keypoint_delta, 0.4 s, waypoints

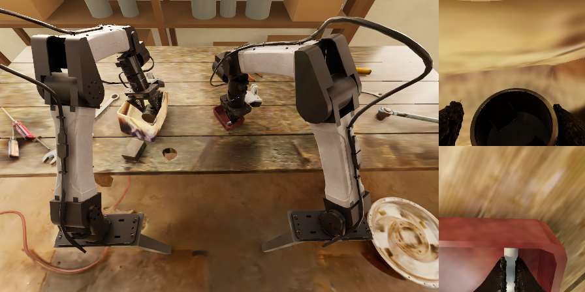R 59 538 459, 0 100 0, 51 0 -86, 8. L -248 525 491, 17 95 -27, 94 -24 -25, 69. Camera 555, 1 84 54, 100 -1 0

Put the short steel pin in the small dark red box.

R500500500504500493496500507 L499494491511505527495498490
